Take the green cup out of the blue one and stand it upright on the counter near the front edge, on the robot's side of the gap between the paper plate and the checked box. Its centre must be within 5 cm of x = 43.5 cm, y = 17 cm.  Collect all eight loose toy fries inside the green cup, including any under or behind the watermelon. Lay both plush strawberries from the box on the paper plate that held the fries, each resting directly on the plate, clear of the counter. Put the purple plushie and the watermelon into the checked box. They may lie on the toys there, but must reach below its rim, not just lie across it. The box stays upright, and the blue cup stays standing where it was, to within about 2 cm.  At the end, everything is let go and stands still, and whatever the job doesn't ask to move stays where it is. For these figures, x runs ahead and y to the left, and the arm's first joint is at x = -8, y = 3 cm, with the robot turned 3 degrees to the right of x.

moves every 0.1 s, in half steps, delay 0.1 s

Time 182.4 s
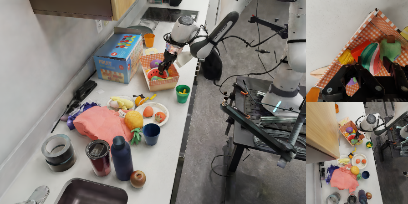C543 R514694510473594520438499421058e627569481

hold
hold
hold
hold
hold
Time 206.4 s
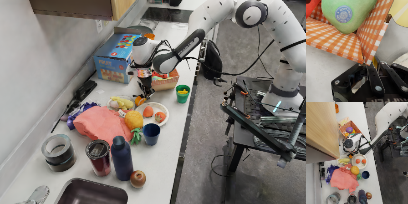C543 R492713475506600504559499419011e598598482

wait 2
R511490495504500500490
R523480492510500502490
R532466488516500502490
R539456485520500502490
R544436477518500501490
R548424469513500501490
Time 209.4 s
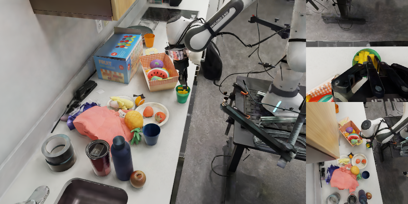C543 R542691470521597484476490404011e631565476

R496534495
R495526498
R493518499499500498514
R491514499499500498507
R491512499499500498507
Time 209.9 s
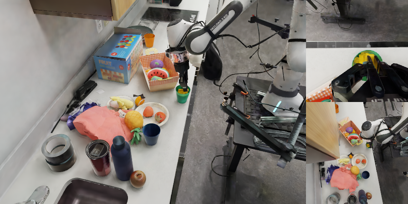C543 R543694469521596484475490404015e630566477

R491512499
R491512499
R491508499
R491504499
R492500501
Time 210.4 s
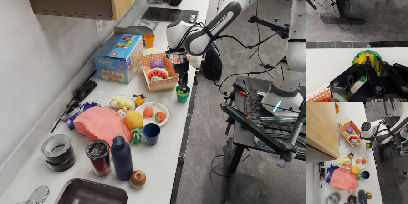C543 R542696469521596484475489404018e629566477

R496498502
hold
R503498503
R503498503
R503498503
R503498503
R505498502
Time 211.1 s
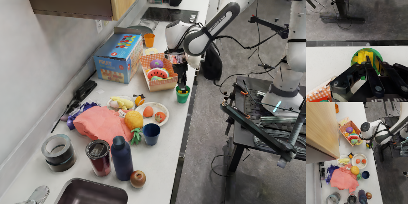C543 R541696469521596483475489404018e628567477

R505498502
R504498500
R504498500
hold
hold
hold
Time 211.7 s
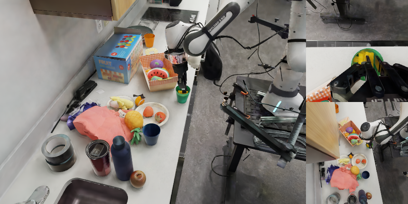C543 R542696469522596484475489404018e629567477

hold
R503478501
R505458502
R512426508508500514533
R519402514517502525533
R545388520522502532540
R572386526527502537540
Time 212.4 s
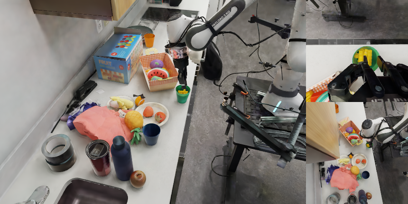C543 R541687470517598487476491403033e635564475

R578410525524502531540
R577434523520502526540
R555468518512502519534
R533492512507500512525
R517506508503500507517
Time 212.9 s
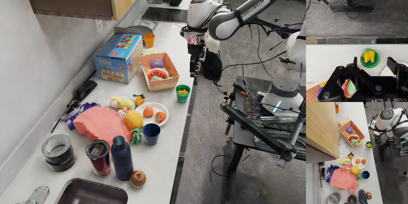C543 R551670474503600499476499403076e658557465

R506512504501500506508
R502512504
R499510503
R501508502
hold
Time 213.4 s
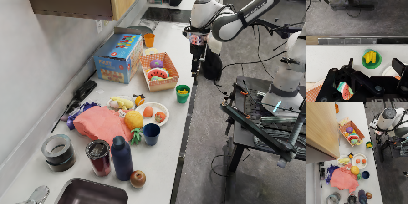C543 R552671474501600500475500403088e661557464

hold
R502496499
R500496500
hold
hold
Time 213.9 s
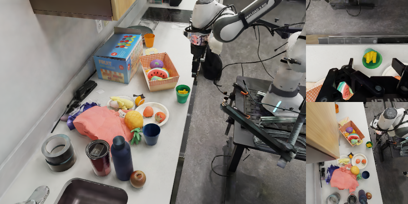C543 R552672474500600500475500403088e662557464

hold
hold
hold
hold
hold
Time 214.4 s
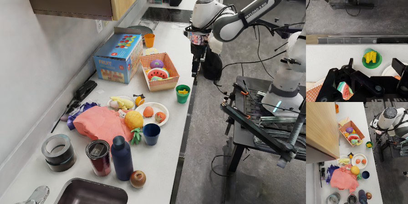C543 R552671475500600499475499403088e662557464

hold
hold
hold
hold
hold
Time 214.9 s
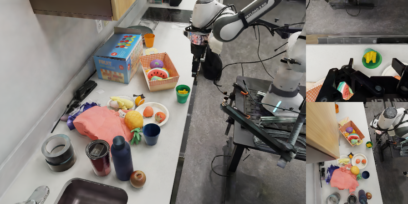C543 R552671475500600499475499403088e662557464

hold
hold
hold
hold
hold
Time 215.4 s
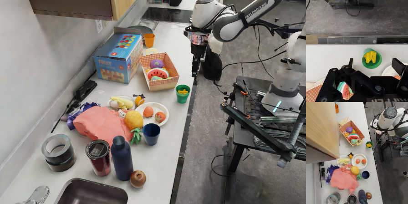C543 R552671474500600499476499403088e662557464

done
